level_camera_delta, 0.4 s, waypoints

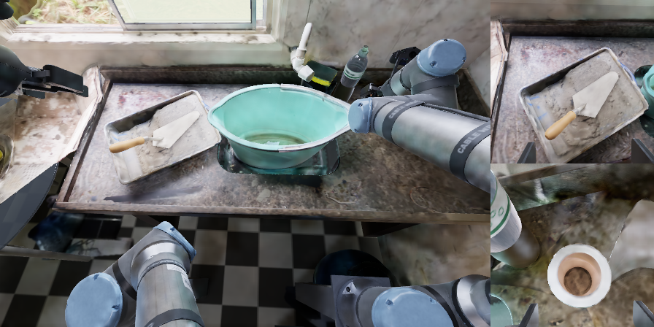R 434 624 527, 12 91 40, 96 0 -28, 87. L -362 341 324, 4 88 47, 100 -3 -2, 87. Camera 743, -2 90 44, 100 3 0

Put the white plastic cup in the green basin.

R505503503500498500501
